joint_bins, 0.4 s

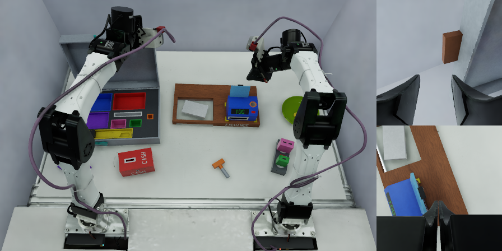R joints -2 124 112 -52 -48 -59, 499 -215 172, 30 73 -61, 93 -37 1, 0. L joints -15 108 106 -26 -17 81, 552 241 344, 89 6 -45, -45 -3 -90, 45. Camera -166 6 976, 49 0 -87, 1 -100 0

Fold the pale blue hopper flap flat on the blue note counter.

128 125 109 144 128 128 0 128 128 127 128 128 128 127
